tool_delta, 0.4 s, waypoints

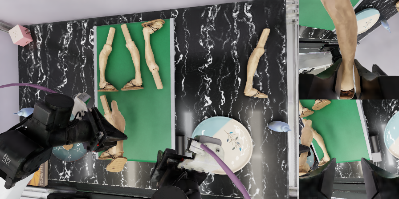R -39 441 -142, -18 81 56, 90 37 -24, 47. L -186 482 -114, 53 85 -2, 63 -38 67, 21. Camera 705, -20 98 -1, 98 20 0

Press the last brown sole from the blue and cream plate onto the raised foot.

R523532527505501499499 L500478525517512512479
